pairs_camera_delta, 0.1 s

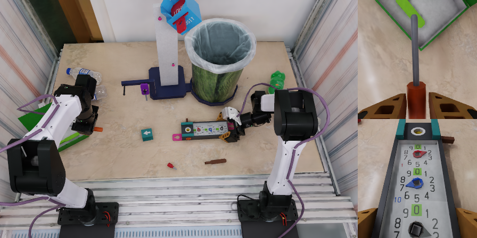R 167 39 1062, -85 30 43, -5 -87 49, 68. L -329 30 960, -20 39 90, 14 -90 42, 16. Camera 967, -1 -49 -87

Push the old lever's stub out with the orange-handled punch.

R: position x=+1 y=+0 z=+2 rotation rx=+1.5 ry=+0.3 rz=-0.8 grip=-41 | L: position x=-72 y=-5 z=+27 rotation rx=+2.4 ry=-7.9 rz=-13.0 grip=-15
